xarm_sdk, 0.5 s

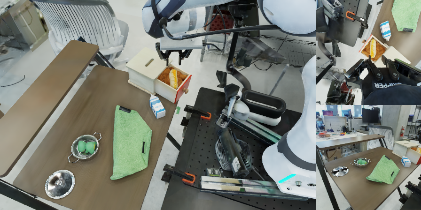R 467 -224 170, 0 -2 -100, 90 44 -1, 45. Camera 268 421 794, 23 -55 -80, -93 -38 0
arm.set_servo_cartesian([466.8, -224.1, 170.1, -179.5, 0.9, 116.2])
arm.set_gripper_position(433)

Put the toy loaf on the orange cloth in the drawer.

arm.set_servo_cartesian([463.6, -219.9, 172.1, -179.7, 0.3, 115.8])
arm.set_gripper_position(430)
